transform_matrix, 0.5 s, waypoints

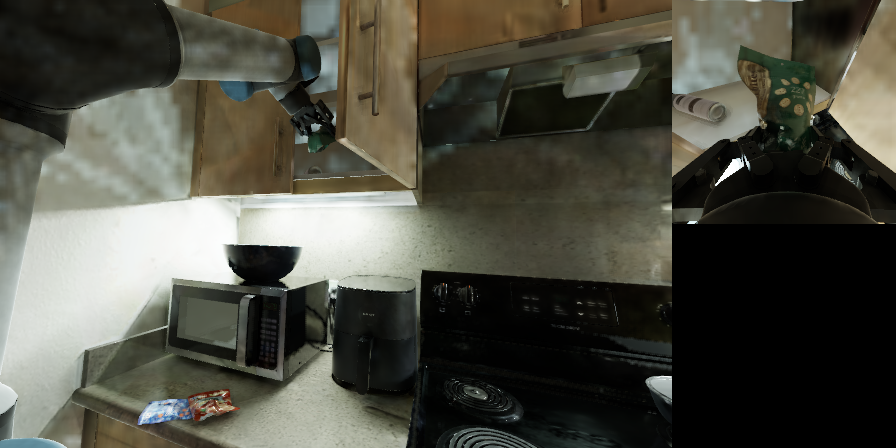R 611 23 730, 73 -38 -57, -47 -88 0, 74. Camera -92 -301 420, 93 37 7, 37 -93 4
matrix: 0.501 -0.466 0.729 0.611 -0.268 -0.885 -0.381 0.023 0.823 -0.004 -0.568 0.730; gripper: 0.074

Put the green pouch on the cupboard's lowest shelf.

matrix: 0.503 -0.465 0.728 0.748 -0.268 -0.885 -0.380 -0.049 0.822 -0.004 -0.570 0.716; gripper: 0.035
